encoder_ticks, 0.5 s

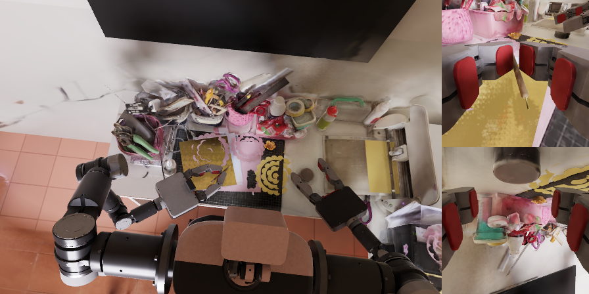R joints -147 63 -108 126 -63 0 58, 386 -260 50, 76 48 -43, -54 84 -1, 106. L joints -136 -82 71 69 -114 79 -157, 342 67 48, 58 -79 -20, -80 -60 0, 12. Camera 6 58 1296, 33 2 -94, 11 -99 1
371,2763,815,3483,1337,2043,2711,106,501,1119,2852,2836,751,2947,263,12

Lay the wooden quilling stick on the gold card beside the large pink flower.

371,2763,815,3483,1337,2043,2711,106,531,1117,2837,2779,771,2929,239,26
